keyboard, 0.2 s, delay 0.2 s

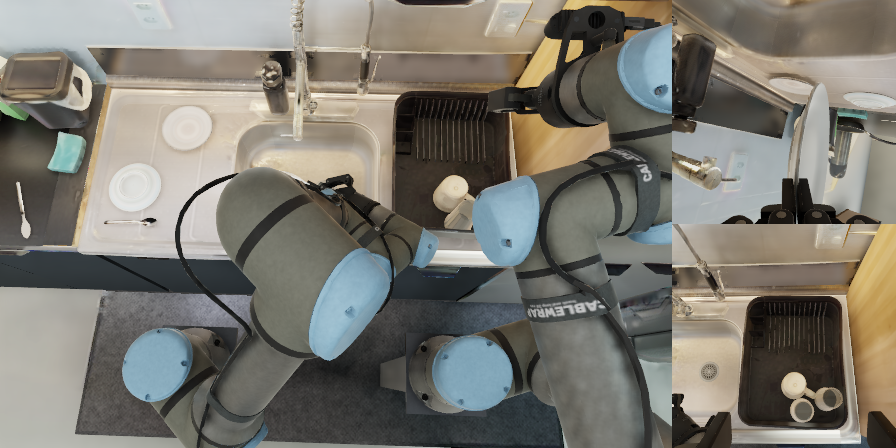R 284 606 385, 0 89 46, 100 1 -3, 88. L -63 996 421, -77 29 56, -52 22 -83, 4. Camera 1204, -1 95 31, 100 1 0

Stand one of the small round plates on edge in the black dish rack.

L> d45 r19 w8 k5 e5 l6 x4
